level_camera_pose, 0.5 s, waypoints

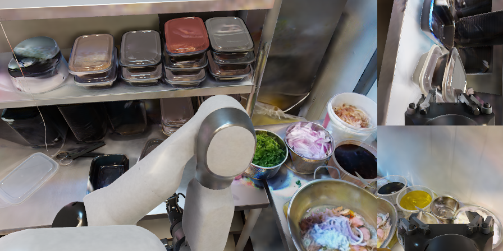R 607 620 -13, 64 58 50, 63 -2 -78, 88. L -77 825 440, -33 40 85, -15 -92 37, 32. Camera 922, 0 76 65, 100 0 0
R652655247564558550563498422088 L481706360467540585485408537032

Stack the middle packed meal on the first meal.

L490703361464546581482411542041
